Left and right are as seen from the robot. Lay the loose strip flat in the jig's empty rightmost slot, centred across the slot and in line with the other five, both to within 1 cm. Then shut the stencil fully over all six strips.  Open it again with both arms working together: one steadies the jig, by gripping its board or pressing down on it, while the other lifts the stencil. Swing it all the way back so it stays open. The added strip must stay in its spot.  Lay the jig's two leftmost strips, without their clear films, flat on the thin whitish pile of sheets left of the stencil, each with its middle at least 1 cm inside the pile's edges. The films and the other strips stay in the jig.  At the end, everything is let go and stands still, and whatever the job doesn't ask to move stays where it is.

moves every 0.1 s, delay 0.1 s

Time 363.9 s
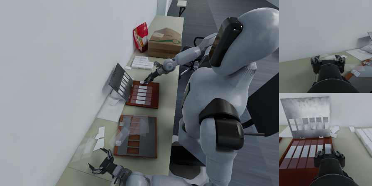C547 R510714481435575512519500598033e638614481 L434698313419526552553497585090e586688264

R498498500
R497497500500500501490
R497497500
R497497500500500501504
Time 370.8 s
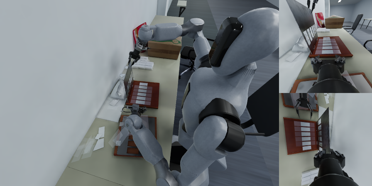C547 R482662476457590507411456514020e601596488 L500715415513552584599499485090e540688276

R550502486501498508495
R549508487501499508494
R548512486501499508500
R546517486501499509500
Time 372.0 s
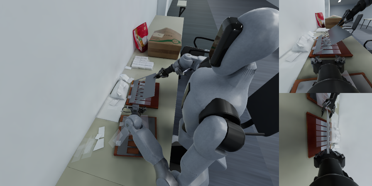C547 R533691467424564512437423507012e674644433 L500715415513552584599499485090e540688276

R516542496499501508505
R510536497500501507508
R507532498500501507505e499513475
R504527499500500507506e497514480
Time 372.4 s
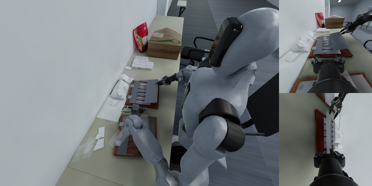C547 R538707466417554513446416507018e679645417 L500715415513552584599499485090e540688276

R502524500500500507500
R500516500500500504500
R500511500
R499504500
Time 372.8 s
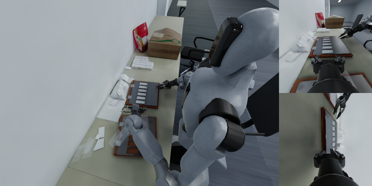C547 R540716465413548513452413507023e678649412 L500715415513552584599499485090e540688276

R502502500
R504501500e503494503
R506502500e504491503
R504502500
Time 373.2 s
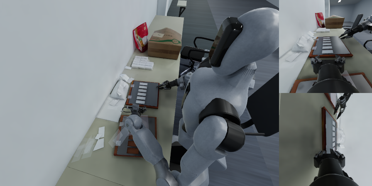C547 R541717465413547513453412507023e678648412 L500715415513552584599499485090e540688276

R502502500
R501502500
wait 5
L501501504
L502503507
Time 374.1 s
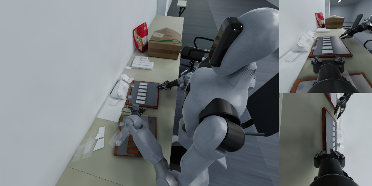C547 R541717465413547513453412506023e678647412 L500715415513552584599499485090e540688276

L502504505
L501506503
L501508503
L502508503
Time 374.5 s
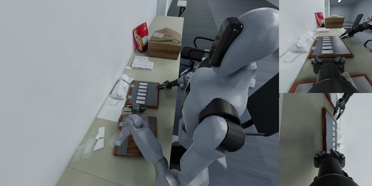C547 R541717465413547513453412507023e678647412 L501716417513552584599500485090e540688278

L501510500
L501512498
L500513497
L500512496
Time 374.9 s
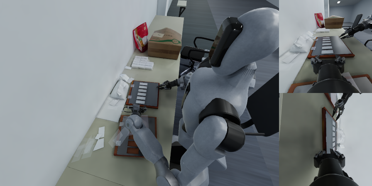C547 R541717465413547513453412506023e678647412 L501717418513551585599501485090e541689278

L501512496
L501512496
L501512496
L501511496
L501511496
L501511496
L501511496
L501511496
L501511496
L501510497
L501510497
R499501500 L501510496
R497501501 L501510496
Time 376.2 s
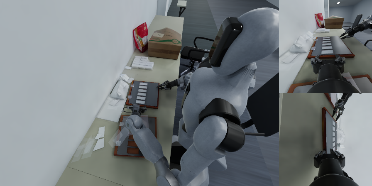C547 R541717465413547513453412507023e678647412 L501717418513550585599500485090e541689278

R495500501 L501510496
R494500501500501499500 L501510496
R496497500500501498500 L501510496
R498494499 L501510496
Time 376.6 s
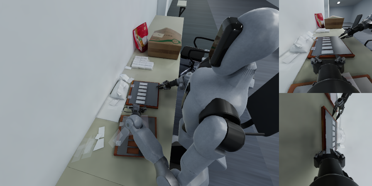C547 R540717466414548514452413507022e678648413 L501717418513550585599500485090e541689278

R498486499499499497500 L501510497
R497479500499499497500 L501510497
R492468501501499496495 L501510496
R491462501501500495495 L501510496
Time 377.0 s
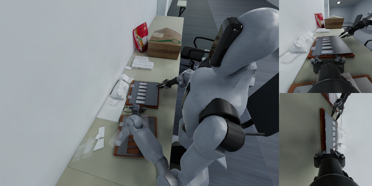C547 R541713466417555512446416509022e678646416 L501717418513550585599500485090e541689278

R485451501501499494491 L501510496
R481446501500499493493 L501510496
R474443502501498493493 L501510496
R469444502501498493500 L501510496
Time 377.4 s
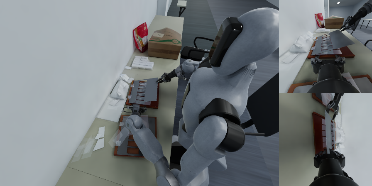C547 R537698466426566511435425512015e676642429 L501717419513550585599500485090e541689278

R464446503501498493500 L501510496
R462449504501498493500 L501510496
R459454505501499493500 L501510496
R457458507500499492500e435458574 L501510496
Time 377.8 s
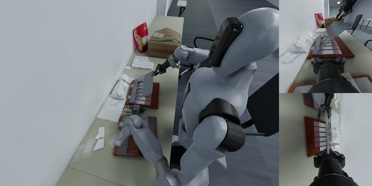C547 R525679467437577509424436513012e659638459 L501717419513550585599500485090e541689278

R454464508500499492500e432448562 L501510496
R452468511501500493500 L501510496
R451474510500500493500 L501510496
R450479510500500494500 L501510496
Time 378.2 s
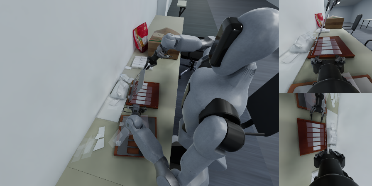C547 R507667470447585508416447513012e631618483 L501717419513550585599500485090e541689278

R449485511500500494505 L501510496
R448490511500500494505 L501510496
R449497511500501494509 L501510496
R451502511499501495506 L501510496
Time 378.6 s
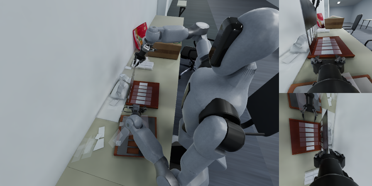C547 R486662473456589507411455512016e605599489 L501717419513550585599500485090e541689278

R456507510499501496509 L501510496
R460509509500501496506 L501510496
R466510506500500497510 L501510496
R470511505499500498507 L501510496
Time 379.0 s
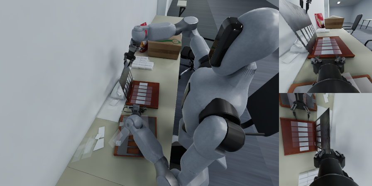C547 R469665476462592506409462513026e585590486 L501717419513550585599500485090e541689278

R476512505499500498512 L501510496
R479512504500500498509 L501510496
R483511503500501498514 L501510496
R486510502500500498510 L501510496
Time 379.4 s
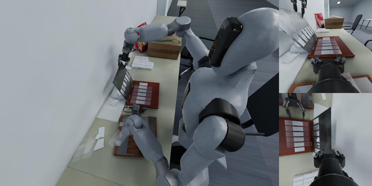C547 R459670477465594506407465513039e573589483 L501717419513550585599500485090e541689278

R487510501499500499515 L501510496
R487511501499500499511 L501509496
R490508501500500499511 L501509496
R492505501500500500506 L501510496
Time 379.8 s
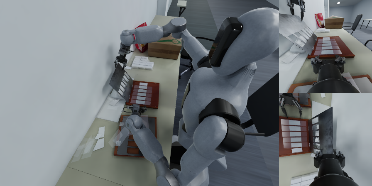C547 R454675478468594506406467514056e566590481 L501717419513550585599500485090e541689278

R495502500 L501510496
R497500498e498496498 L501510496
R498498497e498495498 L501510496
R498496499 L501510496
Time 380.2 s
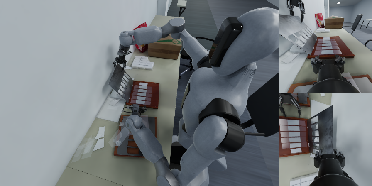C547 R453677479468595505406468514060e564590480 L501717418513550585599500485090e541689278

R498496498 L501510496
R498497498 L501510496
R498497498 L501510496
R499498498 L501510496
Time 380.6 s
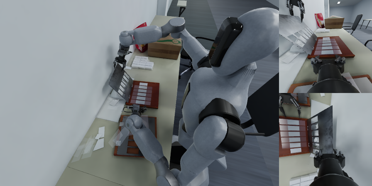C547 R453676479468595506406467514060e564590480 L501717418513550585599500485090e541689278

L501510496
L501510496
L501510496
L501510496
R502496500 L501507497
R503492500 L501504497
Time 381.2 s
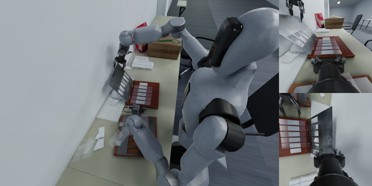C547 R453675478468594505407467514060e564589480 L501717418513550585599500485090e541689278

R506484500 L501497499
R508479500 L501491502
R513476503 L502490510
R517477505 L504492516
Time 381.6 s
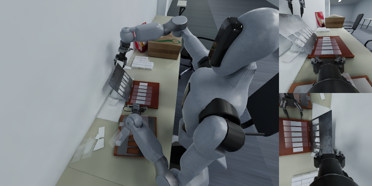C547 R456669478468595505406467513060e568587481 L501716419513552584599499486090e540689279

R526479511 L504497518499500501494
R532482515 L502501518499499501494
R535485518e535494507 L502500515500499500494
R534485516e534494505 L502501510
